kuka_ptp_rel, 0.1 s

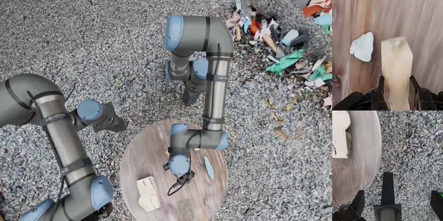R joints -80 -91 -85 -106 93 12, 454 -372 254, -21 1 -98, -6 -100 0, 87. L joints -114 -98 -107 -65 90 -35, 415 -3 70, 0 0 -100, 17 -99 0, 35. Camera 358 -32 1057, -21 8 -97, 37 93 0

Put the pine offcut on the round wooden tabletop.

L: PTP_REL {A1 -3.12, A2 -1.04, A3 0.63, A4 0.38, A5 0.00, A6 -0.40}
L: GRIP(0.0)
